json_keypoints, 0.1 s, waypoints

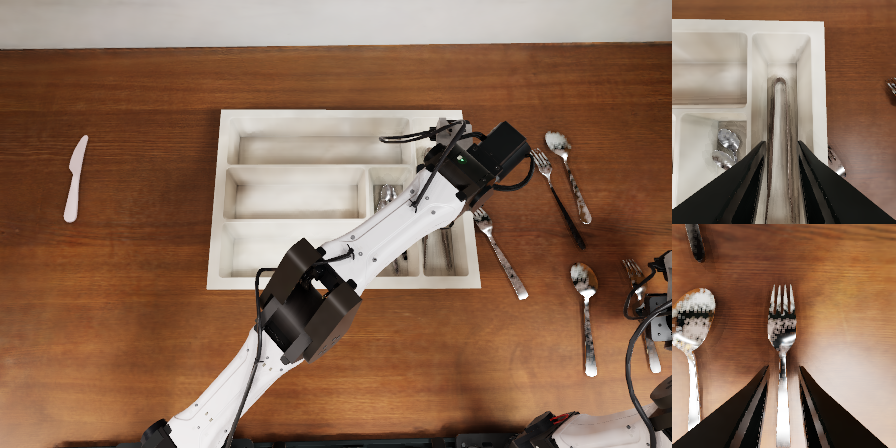R 216 -482 20, 34 2 -94, 2 -100 -1, 31. L 423 -154 71, 48 -2 -88, -2 -100 1, 34. Camera 30 35 886, 37 -2 -93, -2 -100 1
{"right": {"points": [174.7, -484.1, 132.8, 215.4, -456.5, 20.5, 216.6, -507.3, 19.9]}, "left": {"points": [366.2, -150.9, 176.7, 422.8, -180.3, 71.5, 424.1, -126.8, 70.9]}}

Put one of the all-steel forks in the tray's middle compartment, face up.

{"right": {"points": [175.3, -481.0, 123.0, 214.5, -452.3, 10.2, 216.6, -504.2, 9.7]}, "left": {"points": [352.7, -125.5, 241.9, 412.4, -171.8, 144.8, 420.1, -118.3, 139.1]}}
